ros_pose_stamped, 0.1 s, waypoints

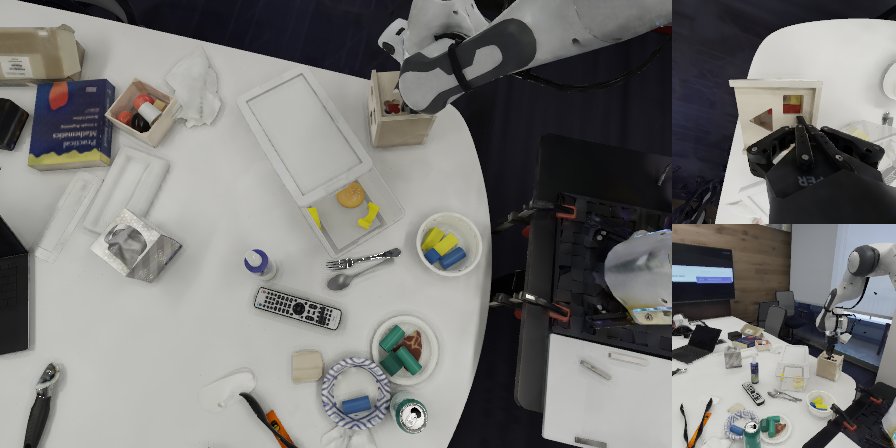R 511 -308 145, 0 0 -100, -28 96 0, 0. Camera 569 233 992, 5 -26 -96, -98 -20 0
pose: {position: {x: 0.5106, y: -0.3076, z: 0.1447}, orientation: {x: -0.143, y: 0.990, z: -0.002, w: 0.000}}
gripper: {position: 0.0004}

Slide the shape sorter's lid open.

pose: {position: {x: 0.5112, y: -0.3094, z: 0.1340}, orientation: {x: -0.142, y: 0.990, z: 0.000, w: 0.002}}
gripper: {position: 0.0003}
